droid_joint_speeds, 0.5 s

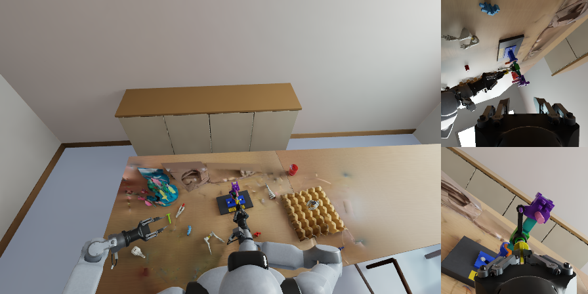R joints -27 54 -55 111 37 -27 66, 513 -49 121, 98 7 -20, 17 -80 57, 6. L joints -29 24 76 -107 123 26 -59, 349 327 295, 50 -80 -33, 85 39 34, 42. Camera -54 53 1290, 66 -1 -75, -4 -100 -2

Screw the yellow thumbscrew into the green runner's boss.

[-0.03, 0.04, -0.01, -0.05, -0.04, 0.04, 0.05, 1.00, 0.00, 0.00, 0.00, 0.00, 0.00, 0.00, 0.00, 0.52]
